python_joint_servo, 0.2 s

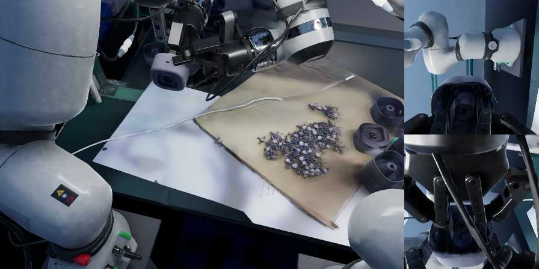R joints -27 33 56 -126 66 111 -58, 337 172 253, -50 86 -7, 15 0 -99, 79. L joints -17 38 11 -90 -13 45 -94, 342 185 253, -99 1 -14, 14 1 -99, 34. Camera -121 -2 725, 54 13 -83, 23 -97 0
right.servo_j([-0.473, 0.582, 0.970, -2.207, 1.145, 1.939, -1.020])
right.gripper.move(0.079)
left.servo_j([-0.296, 0.663, 0.198, -1.579, -0.226, 0.790, -1.641])
left.gripper.move(0.034)

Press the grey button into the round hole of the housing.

right.servo_j([-0.473, 0.582, 0.970, -2.207, 1.143, 1.939, -1.020])
right.gripper.move(0.039)
left.servo_j([-0.298, 0.663, 0.199, -1.579, -0.226, 0.790, -1.641])
left.gripper.move(0.030)
